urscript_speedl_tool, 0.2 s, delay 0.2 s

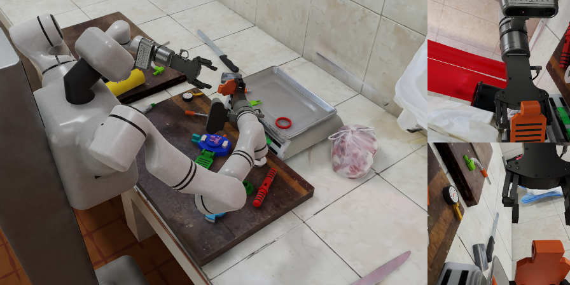R 68 822 1126, -10 21 97, 21 -95 23, 49. L -11 798 1156, 88 17 -44, -28 94 -20, 58. Camera 1010, 0 68 73, 100 0 0

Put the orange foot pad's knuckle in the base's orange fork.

speedl(in_tool([0.016, 0.011, 0.019, -0.07, 0.05, 0.12]), a=5) # right
rq_move(106) # right
speedl(in_tool([0.001, 0.002, 0.001, 0.00, 0.00, -0.01]), a=5) # left
rq_move(11) # left
